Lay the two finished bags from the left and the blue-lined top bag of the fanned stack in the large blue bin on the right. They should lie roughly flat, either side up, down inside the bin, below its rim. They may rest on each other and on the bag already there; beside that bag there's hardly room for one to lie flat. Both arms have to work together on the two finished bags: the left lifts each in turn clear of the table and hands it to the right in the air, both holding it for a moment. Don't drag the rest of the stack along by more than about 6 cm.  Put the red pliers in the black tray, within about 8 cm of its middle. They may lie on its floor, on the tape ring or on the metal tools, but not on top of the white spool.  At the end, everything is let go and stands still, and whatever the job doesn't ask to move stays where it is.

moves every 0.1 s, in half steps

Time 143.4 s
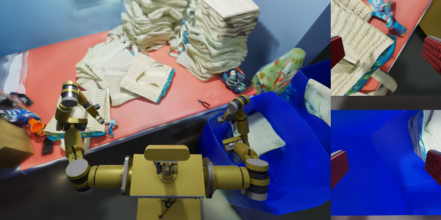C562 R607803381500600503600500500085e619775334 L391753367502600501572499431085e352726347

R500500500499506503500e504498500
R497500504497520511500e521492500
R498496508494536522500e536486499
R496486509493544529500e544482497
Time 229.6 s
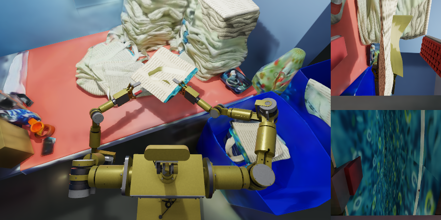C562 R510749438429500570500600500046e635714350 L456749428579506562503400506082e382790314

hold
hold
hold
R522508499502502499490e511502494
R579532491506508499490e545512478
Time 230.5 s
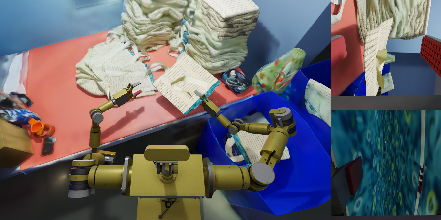C562 R552765419436491576499599511045e659719334 L456748428579506562503400506082e382790314

R653544355504504507490e590508398
R611522373500502509490e567498413
R565510419498502505490e538496445
R522506470e514498479
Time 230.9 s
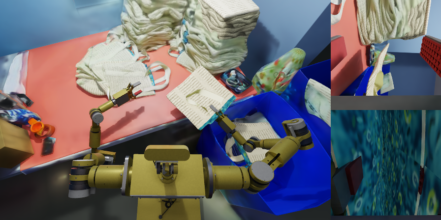C562 R572769397437487577494599511045e671720318 L456748428579506562503400505082e382790314

R504502495
hold
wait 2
R530508502500504500490e506500490
R612526496500514500490e524494460
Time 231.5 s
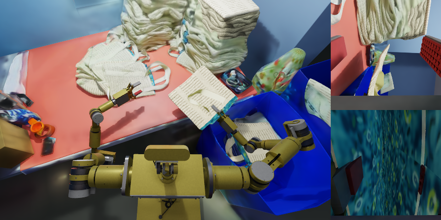C562 R579770397440486579493599512044e673719314 L456748428579506562503400505082e382790314

R701546472501522497490e539486422
R759556427498524492490e546474393
R775550373494520489490e542462377
R749534330490514490490e531456374
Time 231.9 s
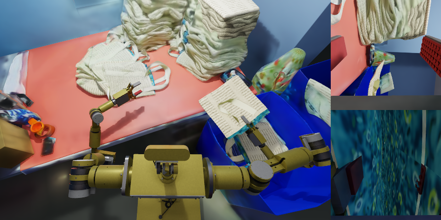C562 R632779376451490587499599510044e681713293 L456748428579506562503400505082e382790314

R698514312484508491490e516450384
R640502330480504493490e506454408
R577498392486502496490e500470445
R528498460e500492479
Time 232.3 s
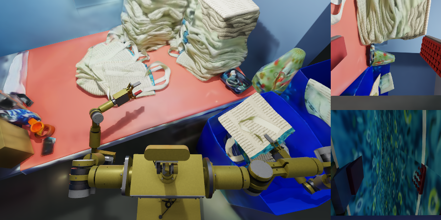C562 R657780347453502588502600499044e683705276 L456748428579506562503400505082e382790314

R506500494
hold
hold
hold
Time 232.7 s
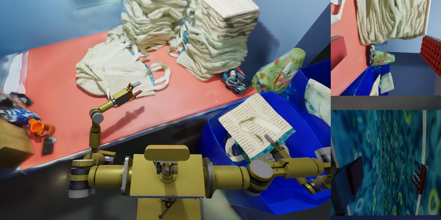C562 R658780346453502588503600499044e683706277 L456748428579506562503400505082e382790314

hold
R519528506492502498490e500508521
R570596519473510492490e500526555
R616660528456516486490e498550579
R629682527451516486490e492568584
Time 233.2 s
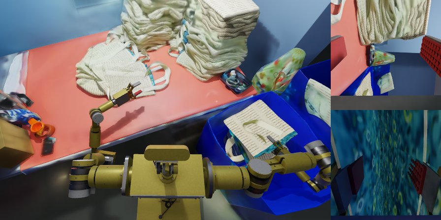C562 R677804351462526589508596475042e683712287 L456748428579506562503400505082e382790314

R608658523460514490490e488574570
R563602511477510492490e489554542
R519540501491504496490e495522516
R502508499
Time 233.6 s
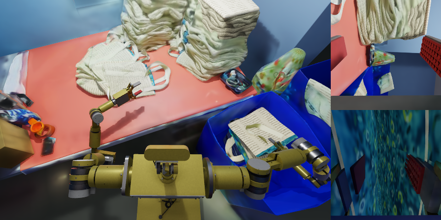C562 R688822353469541586510591460040e681721296 L456748428579506562503400505082e382790314

R501498502500498500460
R500498500500500500460
R500500500500500500460
hold
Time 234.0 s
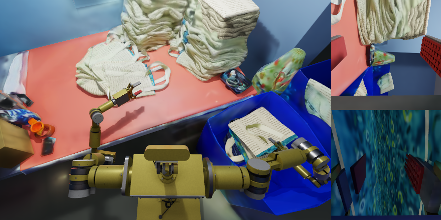C562 R688822353469541586510591460040e681721296 L456748428579506562503400505082e382790314

R503510494496500497540
R505520488494500497540
R504520486494500497540
R503522485491500496521
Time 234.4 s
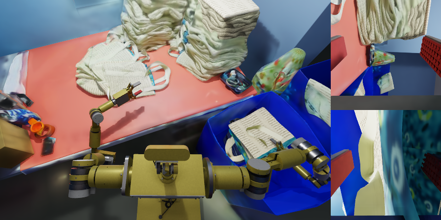C562 R689825351470545584512589456079e681721296 L456748428579506562503400505082e382790314

R506520485491498496506
R506516485494498497500
R505516484494500497500
R506514481494500497500
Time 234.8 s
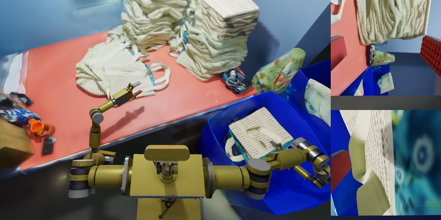C562 R690829348471551581515586451082e681720297 L456748428579506562503400505082e382790314

R507510480494498497500
R509508479491498496500
R509504479494500497500
R506500478495500498500
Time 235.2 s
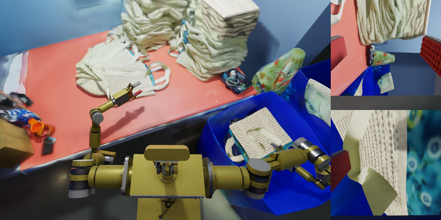C562 R692831343472556578518583447082e682718296 L456748428579506562503400505082e382790314

R507502476494500497500
R510498476494500497500
R508498477494500497500
R507496480494498497500
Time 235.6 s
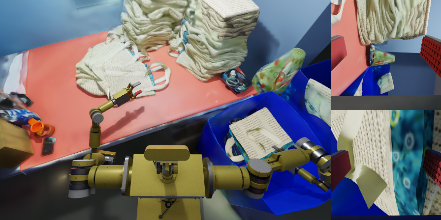C562 R694831338473561575520579443082e682715295 L456748428579506562503400505082e382790314

R507492483
R507488487497500499500
R505484488
R503480494
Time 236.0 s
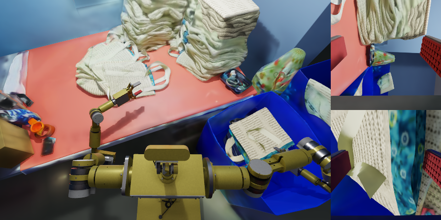C562 R695828335473562573521578441082e682711294 L456748428579506562503400505082e382790314

R503478496
R502474499
R501472502
R500474500
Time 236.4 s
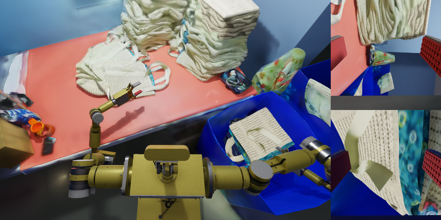C562 R695823334473563573521578441082e682706293 L456748428579506562503400505082e382790314

R500474500
R500474500
R501472502
R502474499
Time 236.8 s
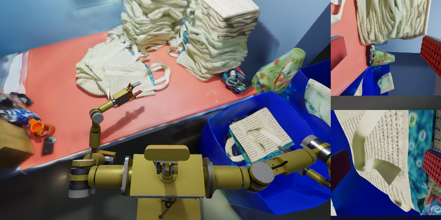C562 R695817333473563573521578441082e682701294 L456748428579506562503400505082e382790314

R502474499
R500474500
R500486500
hold
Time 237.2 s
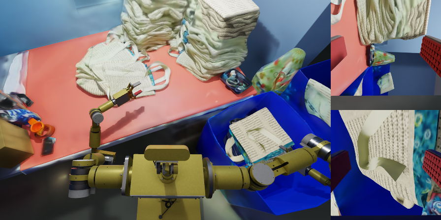C562 R696813333473563573521578441082e681699296 L456748428579506562503400505082e382790314

hold
hold
hold
hold
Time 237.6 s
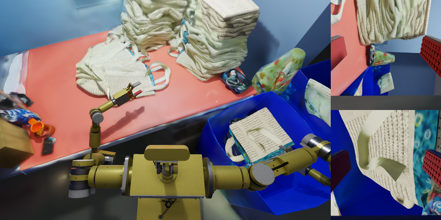C562 R696813333473563573521578441082e681699296 L456748428579506562503400505082e382790314

hold
hold
hold
hold
